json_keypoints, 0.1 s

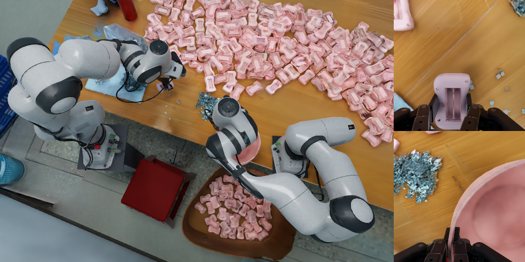R 43 -108 160, 6 0 -100, -61 -79 -3, 9. L 277 165 76, 1 5 -100, -84 -53 -3, 42. Camera -248 -21 1293, 24 1 -97, 5 -100 0
{"right": {"points": [36.6, -107.0, 279.9, 52.2, -96.3, 160.5, 34.7, -118.8, 159.6]}, "left": {"points": [276.2, 159.9, 196.1, 250.7, 148.6, 75.3, 303.4, 182.0, 77.2]}}

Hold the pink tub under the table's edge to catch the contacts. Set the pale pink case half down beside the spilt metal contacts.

{"right": {"points": [5.9, -77.7, 277.0, 15.4, -67.1, 157.5, 5.9, -84.8, 156.8]}, "left": {"points": [294.5, 152.2, 201.6, 284.1, 147.2, 81.6, 303.6, 157.8, 81.5]}}
